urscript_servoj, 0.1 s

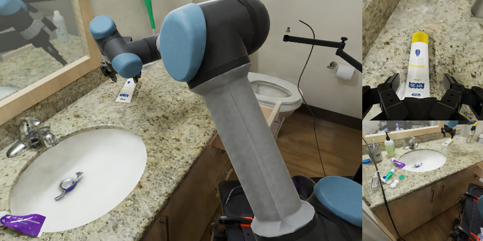R joints -236 -48 74 -137 -109 40, 641 503 79, 46 -8 -88, -15 -99 1, 72. Camera -321 338 631, 78 -4 -62, -5 -100 0
servoj([-4.1134, -0.8375, 1.2969, -2.3978, -1.9016, 0.6902])
rq_move(39)

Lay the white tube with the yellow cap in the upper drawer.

servoj([-4.1186, -0.8074, 1.2675, -2.3969, -1.9037, 0.6962])
